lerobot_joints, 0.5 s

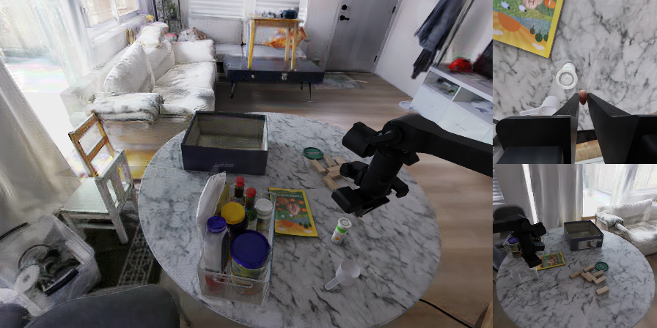R joints -8 124 115 -82 0 10, 412 -54 132, -1 0 -100, -29 -96 0, 9. Camera 300 447 595, 59 -52 -63, -62 -78 6
{"j1.pos": -7.5, "j2.pos": 123.9, "j3.pos": 115.3, "j4.pos": -82.0, "j5.pos": 0.0, "j6.pos": 9.6, "grip.pos": 10}

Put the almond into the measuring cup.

{"j1.pos": 6.0, "j2.pos": 109.5, "j3.pos": 82.3, "j4.pos": -63.0, "j5.pos": -0.4, "j6.pos": 25.1, "grip.pos": 5}
